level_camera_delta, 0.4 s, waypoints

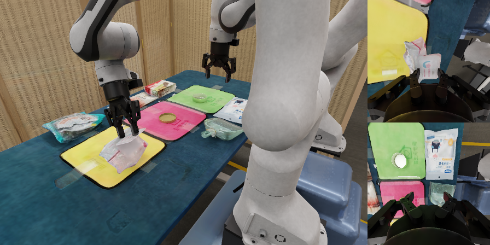R 143 332 935, 0 100 0, 81 0 -59, 85. L -175 390 608, 25 87 -43, 83 -42 -37, 50. Camera 520, 0 50 86, 100 0 0

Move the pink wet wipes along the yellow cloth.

R499501500500500500501 L460510550499507486460
